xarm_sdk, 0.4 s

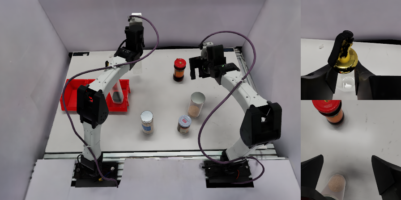R 426 -209 195, 73 17 -66, 22 -97 0, 86. L 571 112 298, 97 10 -24, 9 -100 -4, 28. Camera -199 17 952, 53 3 -85, -1 -100 -4
right.set_servo_cartesian([426.4, -208.9, 195.1, 179.8, -48.4, 13.1])
right.set_gripper_position(846)
left.set_servo_cartesian([571.5, 111.5, 297.8, -169.9, -76.2, -4.7])
left.set_gripper_position(278)

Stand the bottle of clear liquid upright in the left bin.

right.set_servo_cartesian([426.1, -208.9, 194.8, 179.8, -48.4, 13.1])
right.set_gripper_position(847)
left.set_servo_cartesian([572.4, 112.1, 309.7, -174.1, -78.2, -0.1])
left.set_gripper_position(0)
